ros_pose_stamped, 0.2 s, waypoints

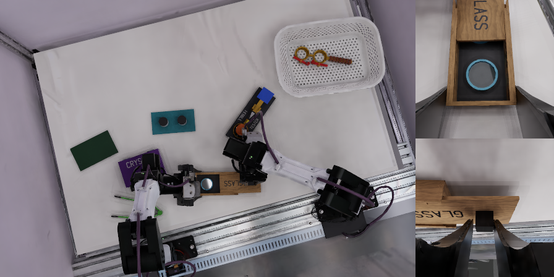R 156 -22 37, -19 5 -98, -22 -98 0, 20. L 190 142 28, -22 -88 -42, -97 24 0, 76. Camera 219 108 1322, 8 -2 -100, -26 -97 0
right_pose: {position: {x: 0.1556, y: -0.0222, z: 0.0367}, orientation: {x: -0.989, y: 0.110, z: 0.096, w: 0.013}}
right_gripper: {position: 0.0199}
left_pose: {position: {x: 0.1898, y: 0.1420, z: 0.0275}, orientation: {x: 0.520, y: -0.664, z: 0.329, w: 0.424}}
left_gripper: {position: 0.0759}

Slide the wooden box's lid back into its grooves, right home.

right_pose: {position: {x: 0.1639, y: 0.0134, z: 0.0397}, orientation: {x: -0.987, y: 0.123, z: 0.100, w: 0.007}}
right_gripper: {position: 0.0086}
left_pose: {position: {x: 0.1901, y: 0.1420, z: 0.0275}, orientation: {x: 0.520, y: -0.664, z: 0.329, w: 0.424}}
left_gripper: {position: 0.0677}
